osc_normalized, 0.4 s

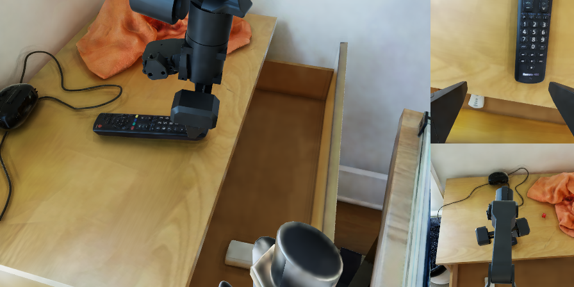R 451 31 96, 14 4 -99, 33 -94 1, 86. Camera 236 430 503, 29 -62 -73, -91 -42 0

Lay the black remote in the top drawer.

[0.261, -0.067, -0.099, -0.001, -0.008, -0.005, -1.00]
